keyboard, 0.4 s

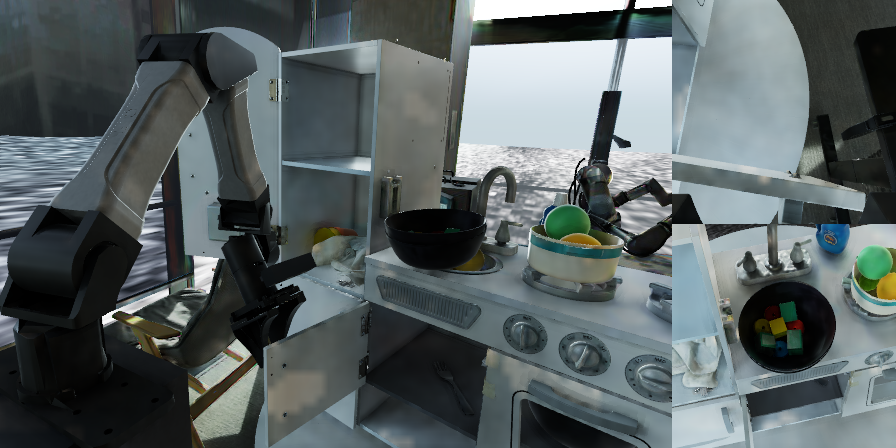R -98 375 581, 46 81 -35, -59 -1 -81, 36. Camera 683, 1 24 97, 100 -4 0

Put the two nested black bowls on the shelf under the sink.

> x1
